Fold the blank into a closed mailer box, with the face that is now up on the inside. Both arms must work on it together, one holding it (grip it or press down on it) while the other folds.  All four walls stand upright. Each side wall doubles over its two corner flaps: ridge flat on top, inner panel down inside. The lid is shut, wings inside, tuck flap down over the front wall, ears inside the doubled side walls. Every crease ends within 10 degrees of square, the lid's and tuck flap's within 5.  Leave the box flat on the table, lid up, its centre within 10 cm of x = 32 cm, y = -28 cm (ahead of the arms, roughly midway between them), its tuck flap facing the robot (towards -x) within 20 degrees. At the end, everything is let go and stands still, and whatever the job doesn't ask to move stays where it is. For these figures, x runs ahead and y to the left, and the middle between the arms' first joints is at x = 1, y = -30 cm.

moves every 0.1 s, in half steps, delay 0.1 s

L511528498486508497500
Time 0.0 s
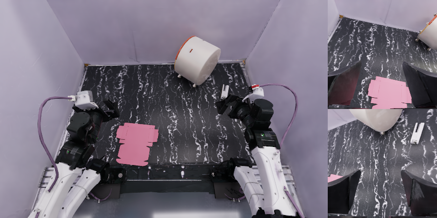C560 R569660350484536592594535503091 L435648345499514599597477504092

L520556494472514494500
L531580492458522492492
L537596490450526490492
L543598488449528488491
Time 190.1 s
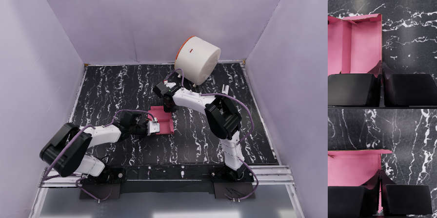C560 R508707368508589545599490503002 L487709331581557512505513401001

R503502498
R504502495
R504502492
R503502491
R504502488
R505504489
R505502489
R505504489
R505504489
R505504489
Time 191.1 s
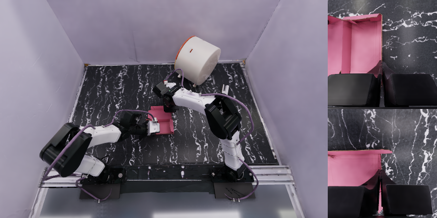C560 R508707368508589545599489503002 L487709331581557512505513401001

R504502488
R504502488
R503502486
R501502487
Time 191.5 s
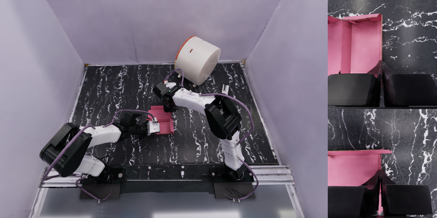C560 R508707369509588546599489502002 L487709331581557512505513401001

R501502487
R503502486
R503502486
R501500487
R503498486
R503496486
R503492486
R503494486
R503494486
R503494486
R503492486
R504494488
R504494488
R504494488
R502494489
R501494490
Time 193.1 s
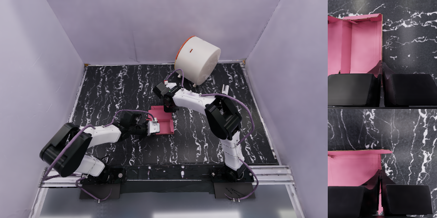C560 R508707368509588546599489502002 L487709331581557511505513401001

R498494494
R498494497
R497494499
R497494502
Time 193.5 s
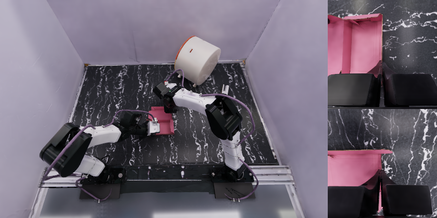C560 R509707367509589544599489502002 L487709331581557511504513401001

R498494504
R496496505
R496496505
R496496505
R496496505
R496496505
R496496505
R496496505
R496496505
R497496507
R497496507
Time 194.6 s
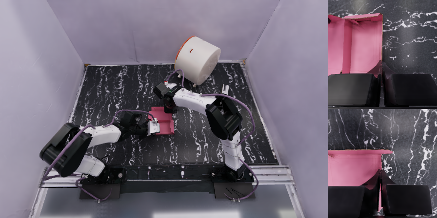C560 R509707367509590544599489503001 L487709331581557511504513401001

R497496507
R497496502
R496496501
R496496498
R497496495
R497496495
R497498495
R498500494
R499500496
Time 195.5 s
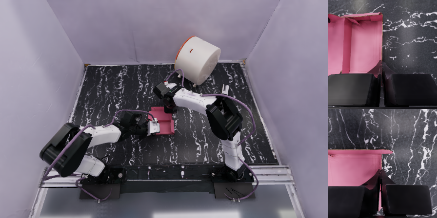C560 R509706366509590544599489504002 L487709331581557511504513401001

hold
hold
R499500503
R501500504
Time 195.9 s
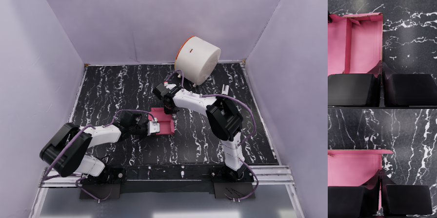C560 R508706365509590544599489504002 L487709331581557511505513401001

R501500504
R499500506
R499500506
R499500506
R498498504
R498500504
R498500504
R499500503
R499500503
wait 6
R501500504
R499500506
R499500506
R499500506
R499500506
R498500504
R498500504
R498500504
R498500504
R498500504
R497500502
R497500502
R497500502
R497500502
hold
hold
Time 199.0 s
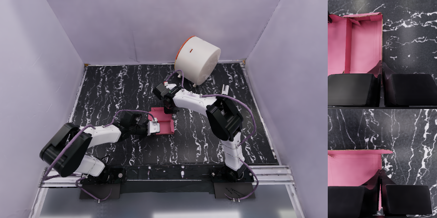C560 R508706366509589545599489503001 L487709331581557512505513401001

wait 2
R499504498
R499504498
R499504498
R499504498
hold
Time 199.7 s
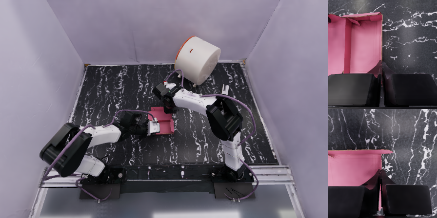C560 R508706366509589545599489504001 L487709331581557512505513401001

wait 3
R501502497498500501515
R501502497498500501515
R501502497498500501513
hold
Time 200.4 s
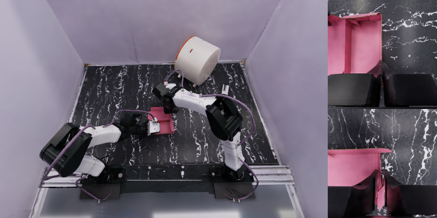C560 R508706366509589545599489503015 L487709331581557512505513401002

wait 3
R499486498
R499472498
R499456498498498501507
R499446498498498501507
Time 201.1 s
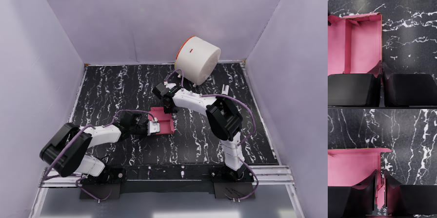C560 R508705366509589545599489503017 L487709331581557512505513401002

R501448483498498501519
R504452466498498501515
R505460446502498503516
R505462439506500506507
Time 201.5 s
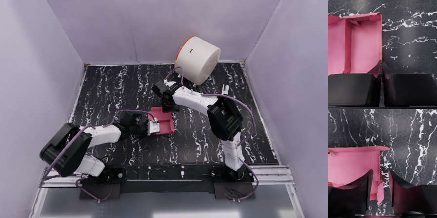C560 R509701365510589544599488503038 L487709331581557512505513401002

R502468441508498504500
R495474453511498505507
R497480466511500505506
R502482470512500504500
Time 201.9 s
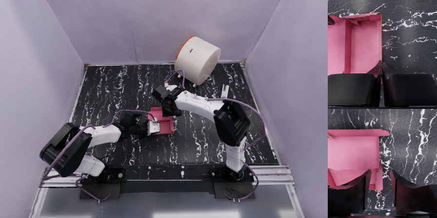C560 R509700356508590544599489504048 L487709331581557512505513401002

R501480476512500504500
R498476482513500506500
R497480485512500504500
R497486485511500505500
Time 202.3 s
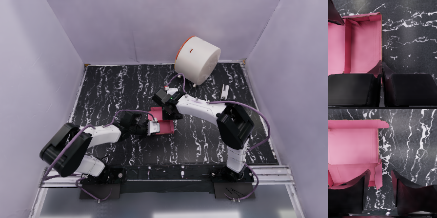C560 R509700353508589545599490503048 L487709331581557512505513401002

R499490484509500503500
R500490486509500503500
R499484491509500503500
R498480497509500503500
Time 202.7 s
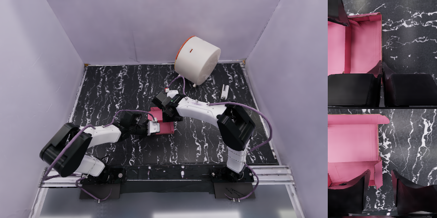C560 R509701351508589546599490503048 L487709331581557512505513401002

R497478499509500503500
R499478498508500502500
R498478497508498502500
R498480497507498503500
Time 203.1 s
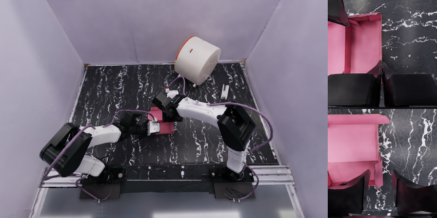C560 R509700351507588547599490503048 L487709331581557512505513401002

R501488497
hold
R503506501
R503506501
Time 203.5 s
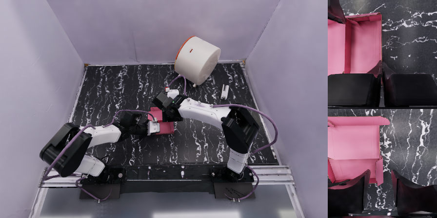C560 R509698351506587549600491503048 L487709331581557512505513401002

R500506500
R500506500
R500504500
R500506500
R502506499
R500504500
R502504499
R502504499
R500504500
R500504500
R500504500
R500504500
R500504500
R500504500
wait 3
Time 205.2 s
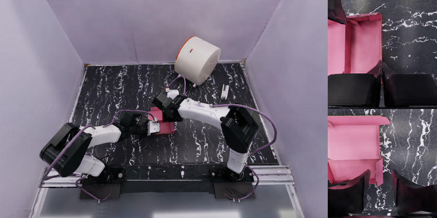C560 R509699351506587549600491503048 L487709331581558512505513401002

hold
R500512500
R499528498501500504500
R501542497500500507500
R501548497500500507500
R496534501500500507500
R488526503501500509500
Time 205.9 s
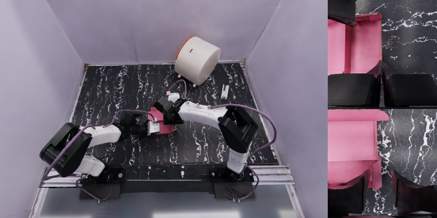C560 R510705350506587549600491503048 L487709331581558512505513401002

R488522503499500510500
R492524498498500508500
R493526497498500508500
R496518498499500506489
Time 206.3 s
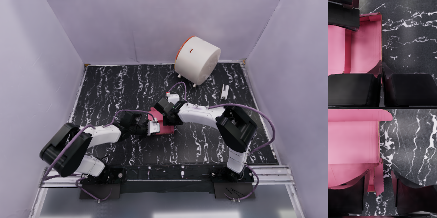C560 R509708350504587549600494503048 L487709331581558512505513401002

R497510499499500506489
R498504501499500506485
R500502500499500506492
R503500498498500504487
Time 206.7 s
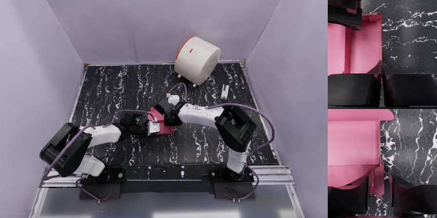C560 R509709350503587550600495503031 L487709331581558512505513401002

R503496498498500504492
R502492499498500504487
R503490498499500503492
R503490498499498503489
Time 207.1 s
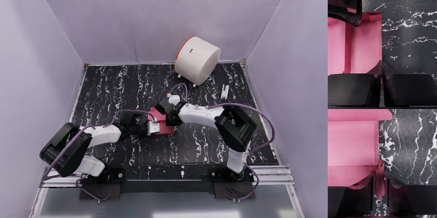C560 R510709350503587549600495503016 L487709331581558512505513401002

R502490496499498503494
R502490496499498503493
R502490496
R503490498
